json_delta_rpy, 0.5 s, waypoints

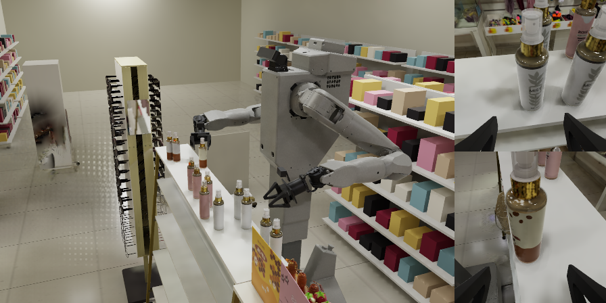R 388 -296 84, 20 89 -41, 98 -22 0, 69. L 331 434 106, 91 -12 -39, -13 -99 0, 60. Camera 959 1704 822, -32 -88 -34, -94 34 0

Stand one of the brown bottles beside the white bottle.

{"right": {"position": {"x": 8.4, "y": 64.1, "z": -0.9}, "rotation": {"roll": 0.3, "pitch": 0.2, "yaw": 0.1}}, "left": {"position": {"x": 0.0, "y": -0.1, "z": 0.0}, "grip": 0.67}}
